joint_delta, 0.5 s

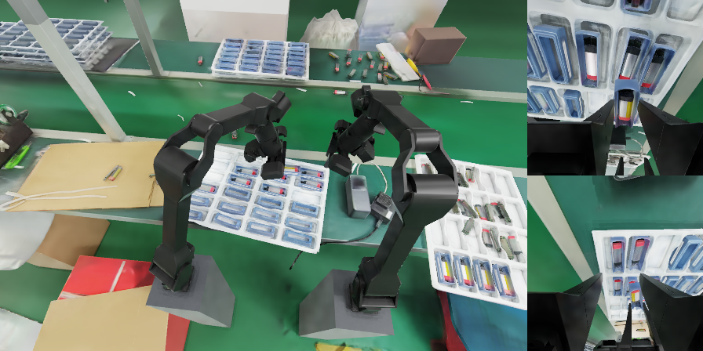R joints 4 109 89 -66 -21 105, 366 -146 110, 3 37 -93, -98 17 3, 44. L joints -28 116 92 -58 19 -119, 343 -7 85, -2 -36 -93, 100 -1 -2, 23. Camera -121 5 700, 57 6 -82, 10 -99 0

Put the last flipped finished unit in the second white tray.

R608499480525501515501 L500500500500500500490
